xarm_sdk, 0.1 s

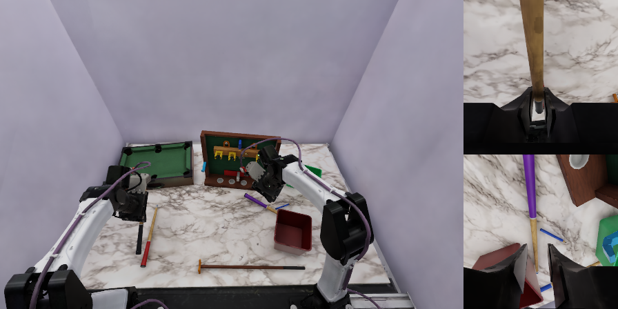R 365 -176 100, 25 14 -96, 82 -56 13, 32. L 266 308 123, 38 -8 -92, -10 -99 5, 13. Camera -96 -5 840, 68 -2 -73, -2 -100 1
right.set_servo_cartesian([365.3, -176.4, 99.7, 172.1, -14.4, 57.7])
right.set_gripper_position(304)
left.set_servo_cartesian([266.1, 308.1, 123.4, 177.0, -22.5, -4.4])
left.set_gripper_position(123)

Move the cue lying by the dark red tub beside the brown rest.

right.set_servo_cartesian([375.1, -168.0, 89.3, 170.9, -16.2, 58.5])
right.set_gripper_position(314)
left.set_servo_cartesian([256.9, 332.2, 111.9, 178.1, -17.3, -6.2])
left.set_gripper_position(0)
